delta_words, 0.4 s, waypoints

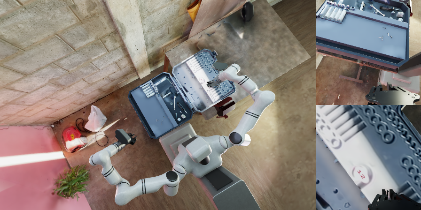R 423 1035 289, -1 100 0, 100 1 -8, 13. L -171 958 -109, 35 91 21, 70 -10 -71, 19. Camera 1086, 0 99 12, 100 0 0

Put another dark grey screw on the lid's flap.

R right 2 up 24 tipaway 0 open 1 L down 1 tipaway 0 open 1
